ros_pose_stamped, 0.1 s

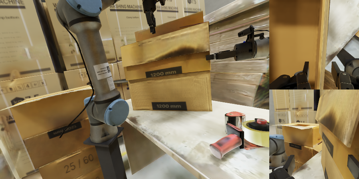R 234 -65 325, 15 99 -1, 99 -15 0, 87. L 319 193 537, 0 0 -100, -100 3 0, 40. Camera -464 44 353, 90 39 -20, 36 -91 -18
right_pose: {position: {x: 0.2337, y: -0.0646, z: 0.3251}, orientation: {x: -0.537, y: -0.463, z: -0.534, w: 0.461}}
right_gripper: {position: 0.0872}
left_pose: {position: {x: 0.3190, y: 0.1934, z: 0.5371}, orientation: {x: 0.698, y: -0.716, z: 0.000, w: 0.002}}
left_gripper: {position: 0.0399}

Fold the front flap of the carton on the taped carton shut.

right_pose: {position: {x: 0.2375, y: -0.0610, z: 0.3432}, orientation: {x: -0.536, y: -0.463, z: -0.534, w: 0.461}}
right_gripper: {position: 0.0870}
left_pose: {position: {x: 0.3384, y: 0.2585, z: 0.5511}, orientation: {x: 0.763, y: -0.646, z: 0.008, w: 0.007}}
